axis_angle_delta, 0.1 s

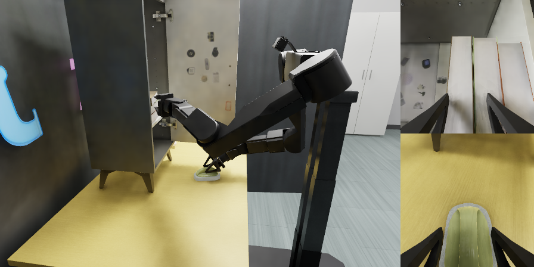R 380 -226 56, 79 24 -57, 28 -96 -1, 63. L 612 -161 422, 77 -63 0, 0 -1 -100, 49. Camera 242 985 698, 13 -93 -34, -99 -14 0

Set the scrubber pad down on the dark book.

right position: -0.2 -0.2 -0.4; rotation: -0.74 0.34 0.58 0.9; gripper: 6.4
left position: 0.9 0.5 -0.1; rotation: 0.44 -0.20 0.87 1.7; gripper: 5.0
